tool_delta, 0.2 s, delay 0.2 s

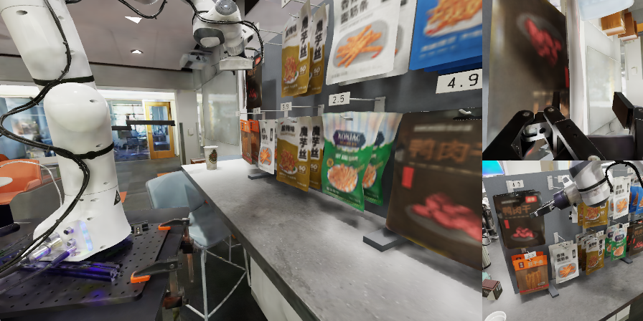R 4 -247 1030, 13 38 92, -99 -3 15, 60. Camera 291, -1 19 98, 100 3 0

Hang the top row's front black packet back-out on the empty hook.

R518499502501495496501
